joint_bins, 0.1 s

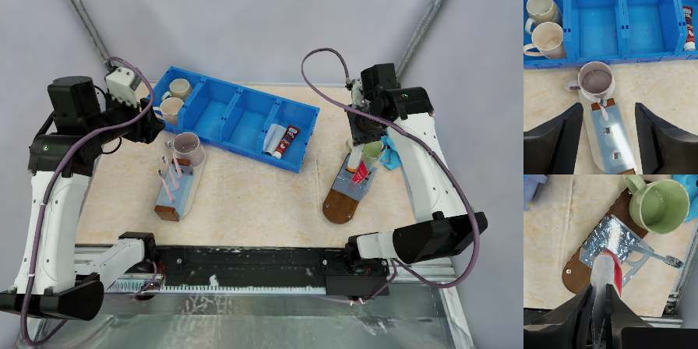R joints 10 75 88 -73 8 -3, 273 -283 263, 49 -4 -87, 16 -98 13, 14. L joints -2 53 75 -49 20 9, 263 245 343, 82 -37 -44, -40 -92 1, 48. Camera -184 -14 874, 49 -1 -87, 1 -100 2

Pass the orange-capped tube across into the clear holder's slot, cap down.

128 128 128 128 128 128 0 128 128 128 129 128 128 144
